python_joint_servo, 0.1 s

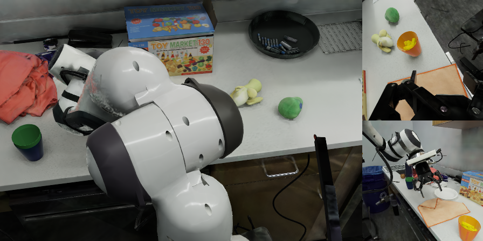R joints -2 0 9 -129 -40 106 -21, 456 -96 136, -18 -66 -73, -78 55 -30, 87. Camera -252 119 1015, 60 -23 -76, -35 -94 0
arm.servo_j([-0.031, 0.004, 0.156, -2.257, -0.706, 1.852, -0.370])
arm.gripper.move(0.087)

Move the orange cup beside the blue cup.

arm.servo_j([-0.037, 0.155, 0.145, -2.158, -0.844, 1.785, -0.514])
